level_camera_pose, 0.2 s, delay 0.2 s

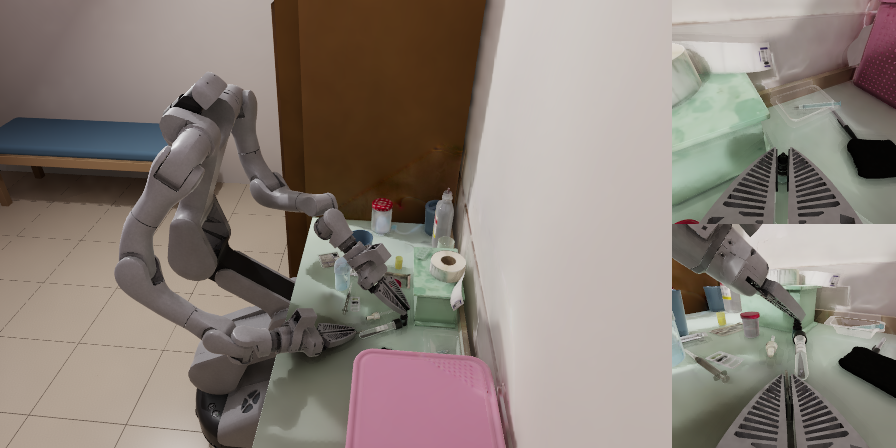R 43 1108 1052, 86 31 41, 43 0 -90, 6. L 201 1057 1100, 66 62 -43, -55 0 -83, 14. Camera 1122, 0 56 83, 100 0 0
R511777513586531541543500410006 L550764525566562457445500417014

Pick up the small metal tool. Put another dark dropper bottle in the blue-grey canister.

R511769513586531541543500410000 L548754527566562456445500417000
